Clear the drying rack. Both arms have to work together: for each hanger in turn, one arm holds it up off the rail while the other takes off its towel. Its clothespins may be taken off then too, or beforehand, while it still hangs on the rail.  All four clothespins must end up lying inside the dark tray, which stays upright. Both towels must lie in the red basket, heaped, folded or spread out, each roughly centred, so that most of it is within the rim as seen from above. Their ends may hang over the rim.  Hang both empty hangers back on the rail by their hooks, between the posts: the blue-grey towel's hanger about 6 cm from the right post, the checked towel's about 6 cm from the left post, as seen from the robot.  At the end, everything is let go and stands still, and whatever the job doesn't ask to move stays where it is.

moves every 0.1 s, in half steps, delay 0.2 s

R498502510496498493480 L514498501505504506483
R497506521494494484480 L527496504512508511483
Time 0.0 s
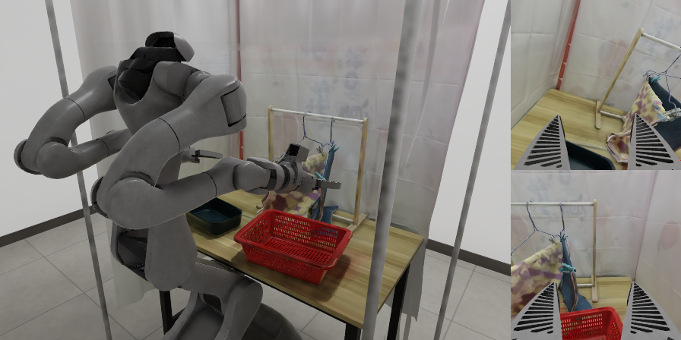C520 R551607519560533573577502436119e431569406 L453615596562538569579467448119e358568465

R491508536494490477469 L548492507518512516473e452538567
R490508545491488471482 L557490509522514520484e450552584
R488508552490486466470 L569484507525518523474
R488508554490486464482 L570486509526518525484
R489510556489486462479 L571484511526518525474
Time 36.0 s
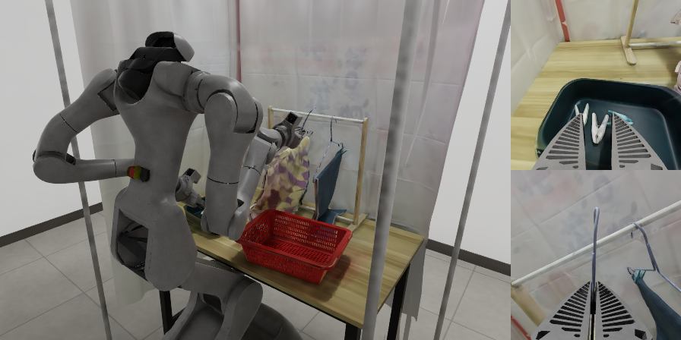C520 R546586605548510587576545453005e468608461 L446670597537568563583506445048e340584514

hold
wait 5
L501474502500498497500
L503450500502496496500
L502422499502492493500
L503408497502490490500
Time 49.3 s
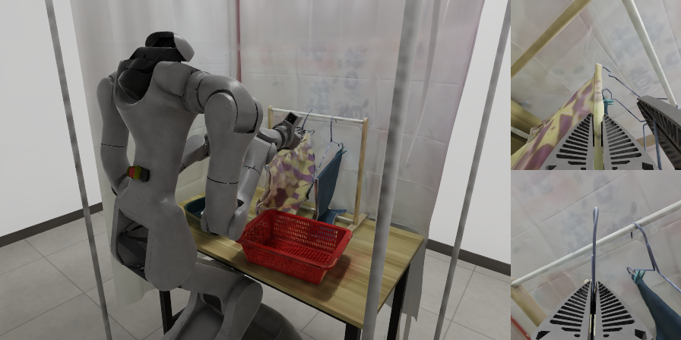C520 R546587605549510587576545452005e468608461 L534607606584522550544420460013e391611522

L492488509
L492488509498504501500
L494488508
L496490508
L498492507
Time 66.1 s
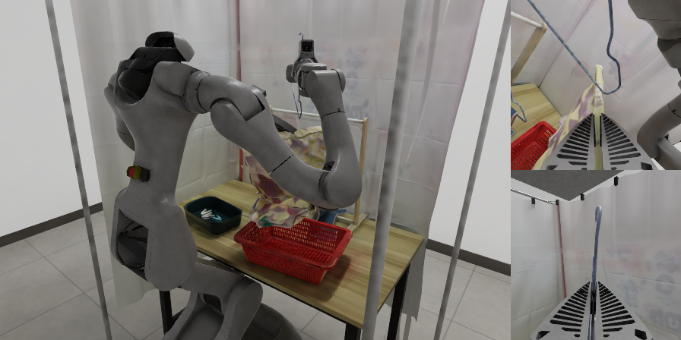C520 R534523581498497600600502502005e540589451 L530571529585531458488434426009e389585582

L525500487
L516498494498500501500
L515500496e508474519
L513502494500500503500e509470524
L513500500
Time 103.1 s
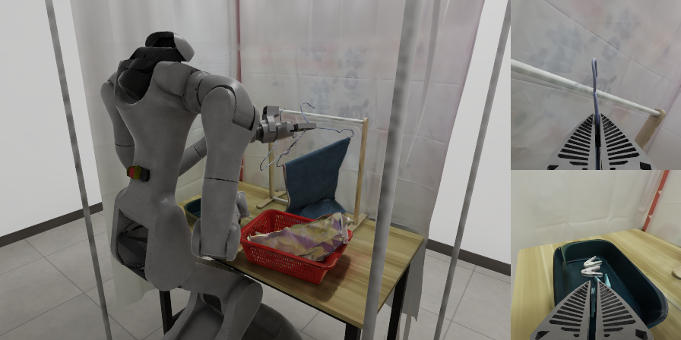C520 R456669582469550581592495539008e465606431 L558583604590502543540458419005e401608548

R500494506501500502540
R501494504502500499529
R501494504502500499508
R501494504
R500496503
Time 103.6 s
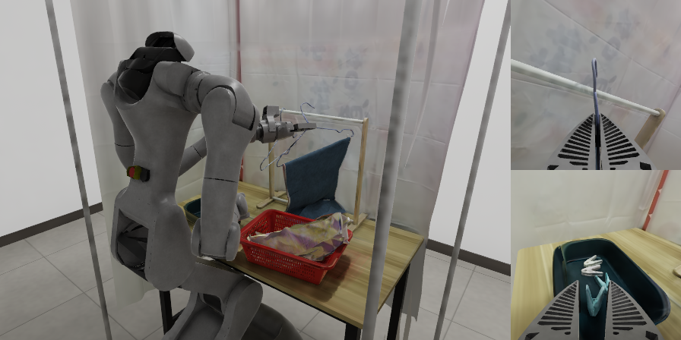C520 R456669582469550581592495539048e464606431 L558583604590502543540458419005e401608548

R500496503
R500496503
hold
hold
hold
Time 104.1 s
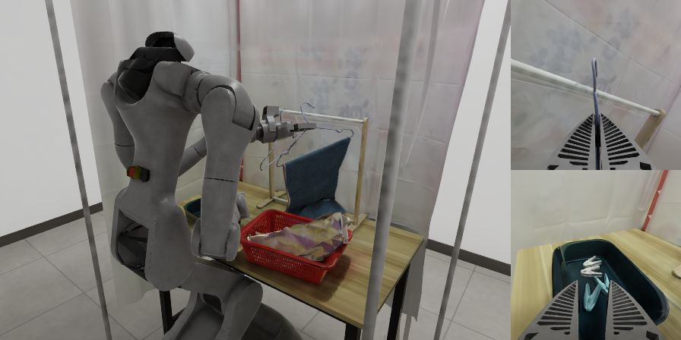C520 R456669582469550581592495539049e465606431 L558583604590502543540458419005e401608548

hold
R499476498504498499500 L493496501506506500500
R500452497509496498500 L486492502508512501500
R503438487513496500500 L478488502511516501500
R507434481516496500500 L477486498511518501500
R506440479516496500500 L477488498511516501500
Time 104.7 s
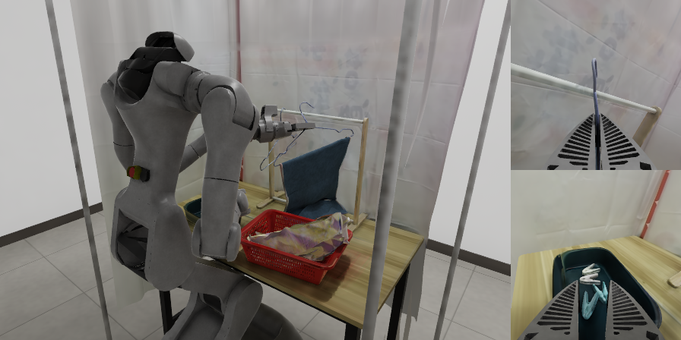C520 R456662583468546583592492539049e465606429 L556582604592500538535461415005e398607551

R506440476517494499500 L475484495508516504500
R511438473520494499500 L474480491508516506500
R512436471521494500500 L473476489508516506500
R506460476514496501500 L482484491507512505500
R513462476512498495500 L480480488504512507500
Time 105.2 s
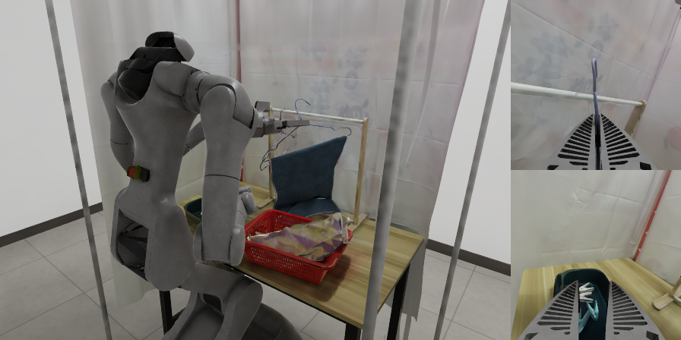C520 R459644579466532588590484541049e468604421 L550579602597501524523468408005e389602559

R524452469514498491500 L472472479503514510500
R529442466516498491500 L468464477505516512500
R516466476509498495500 L482478484504510507500
R521472475505502491500 L482476484504510507500
R537462469507504484500 L475470477503514510500
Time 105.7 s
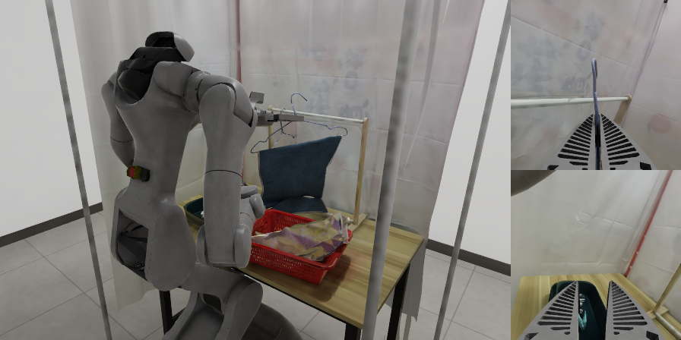C520 R464632573465522591588474540049e471600413 L544574598599508513515472405005e384597566

R543456461508504478500 L471462478505514512500
R524474472504500486500 L483476486504510507500
R536466465505502481495 L487464482505512506500
R564446452506506469495 L484448472504518507500
R569434439508508462494 L492428472505520503500
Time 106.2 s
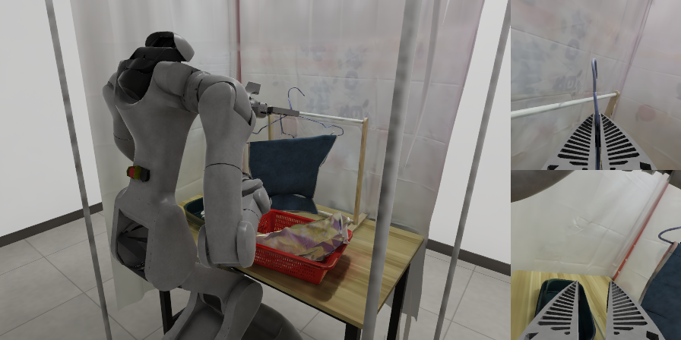C520 R473622567470520593584459536048e473595405 L539568592599516503507474404005e385592573

R565436438506508464500 L505424475507520499500e506434563
R562438440506506464500 L512420471508520494500e497426562
R563436442506506464500 L513418478509518492500
R563436447506506464500 L517422473505518493500
R565436453504508465500 L519424466503518495500
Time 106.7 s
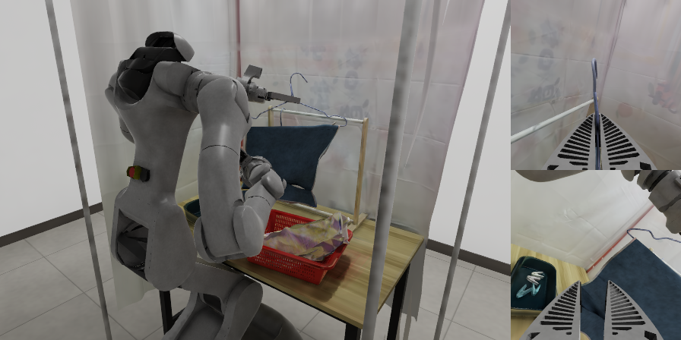C520 R493605554485521597568431525042e475584392 L539553584597517486489478403005e388580585

R558444470504508471500 L520446465497516497500e521450535
R553452482502508475500 L521462466496512498500e513456528
R552454488502508475500 L522468476494506500500
R533472493501504486500 L514474486
R533472496501504486500 L518484477494504500500
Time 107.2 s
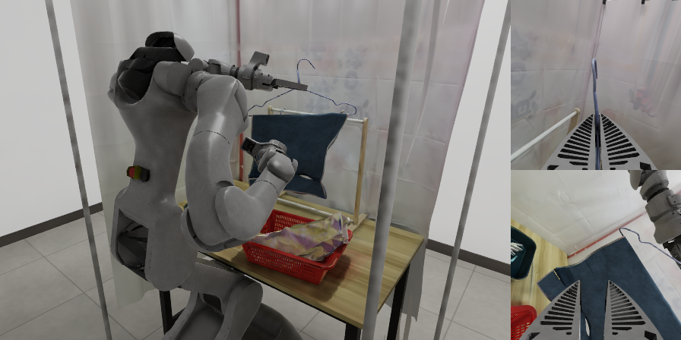C520 R509589546497519598547413518042e474576386 L544541575595515472476477406005e393570593

R547460497502506480500 L526494465490506503500e519482510
R556452498502508475500 L531492459487506503500e524478513
R537472498501506483500 L520484483494500500500
R537470498501506486500 L517486483494502500500
R551460496502508480500 L521488475490504501500
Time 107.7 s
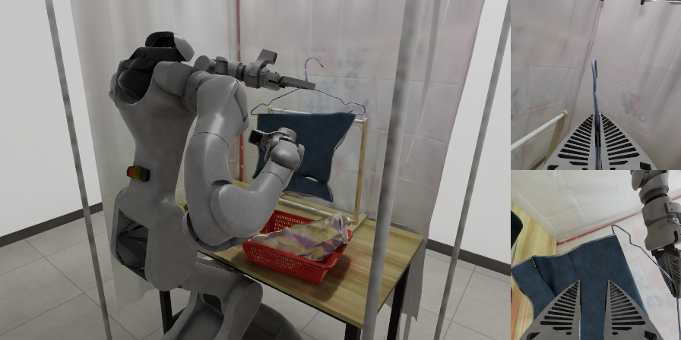C520 R519580545505516599533406514042e475577386 L549539568593515468473470409005e399566595

R560452497502510475500 L525488471488504502500
R537470498501506483500 L516490482494502500500e512488505
R537470498500506484500 L510490487497502500500e502486506
R547464497500506482500 L508490494497500500500
R547462497502506480500 L509490492496500498500
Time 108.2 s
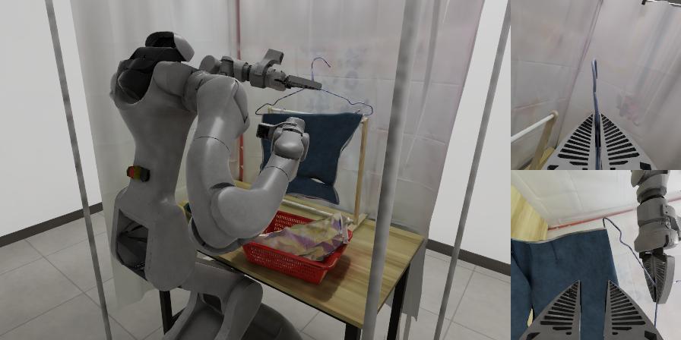C520 R529571545512513598518402511042e478579388 L553539562592514464471464411005e404566596

R537470498503506485500 L508490491
R531478500500506487500 L505494496
R528480500501504489500 L503496500
R523482499501502492500 L501496502e497490505
R519488497499502493500 L501494502e495490504
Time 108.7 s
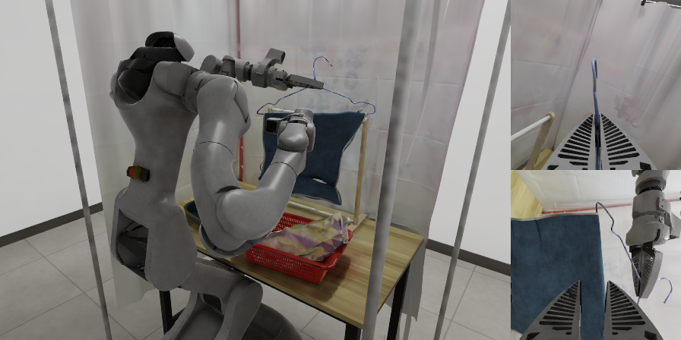C520 R537563545518510598505401509042e483582390 L554538560592514464471463412005e405565596

R514490498500502494500 L501492502
R513494500 L500494500
R514494498499502496500 L500496500
R513492497499502496500
R512494498499502496500e501508507
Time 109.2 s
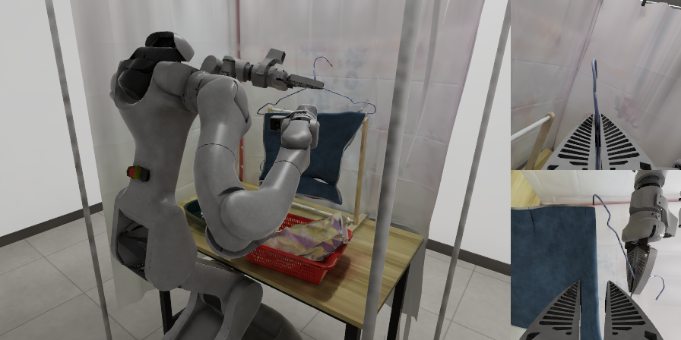C520 R541560544520508598500400508042e485583391 L555538560592513464471462412005e404564596

R512496498e501508507
R507498499
R506502498
R504502499
R504502499
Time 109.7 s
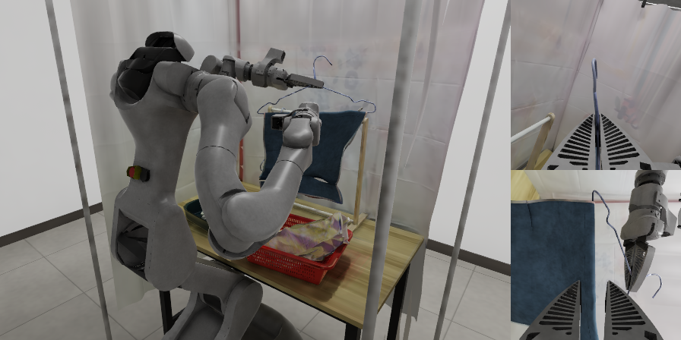C520 R542558544521507598498400508042e486584392 L555537561592513464471462412005e404564596

R504502499
R504504499
R503502497
hold
hold
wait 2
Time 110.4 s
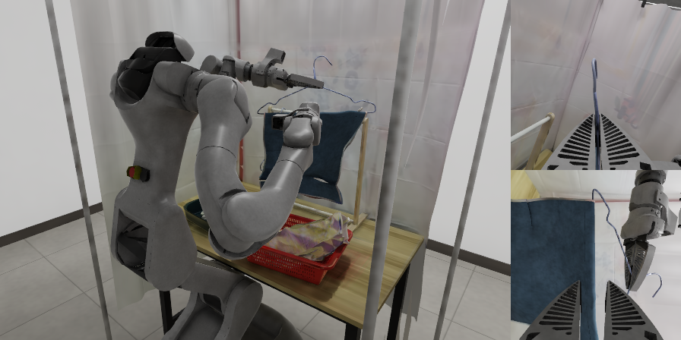C520 R543558544521508597498400508042e487584392 L555537561592513464471462412005e404564596

R503502513500500500495
R506504529502500499495
R509502542502500499490
R511498548502500499491
R513498549500500497490
R511496548500500497495
R508494538500500497490
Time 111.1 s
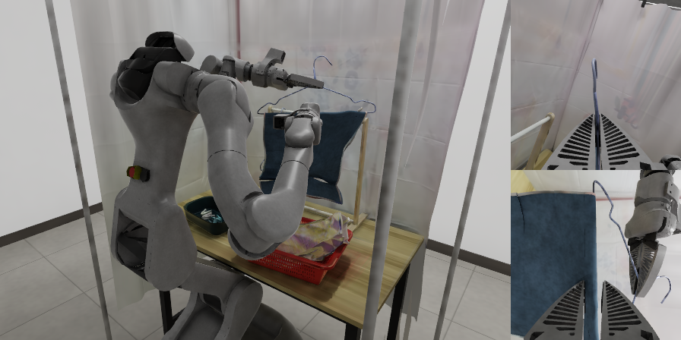C520 R545560552521508597498400508027e495587396 L555537561592513464471462412005e404564596

R506492529500500497492
R504494517502500499494
R502496512 L499504498
R502500506 L499504498
hold
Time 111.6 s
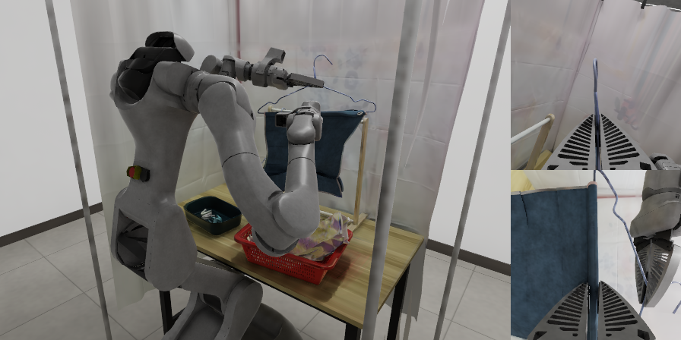C520 R546560559521508597498400509015e505589401 L555537561592513464471462412005e404564597

R500498503502500499495
R498496501502500499495
R498496501502500499493
R498498501502500499494
R498498501502500499495
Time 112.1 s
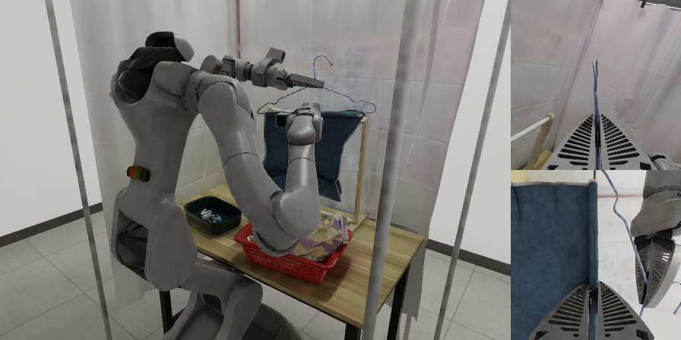C520 R546560560521508597498400508011e505589401 L555537561592513464471462412005e404564597

R500498500500500500495
R500500500500500500505
R496500493
R494498484
R491498474
